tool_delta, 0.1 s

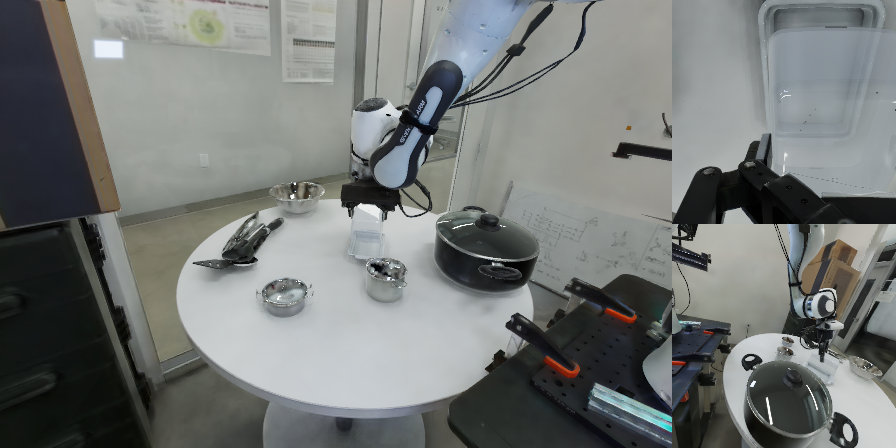R 99 397 858, 6 94 33, -98 0 17, 80. Camera 499, 1 44 90, 100 -2 0

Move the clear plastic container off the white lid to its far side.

R498502501500499500460
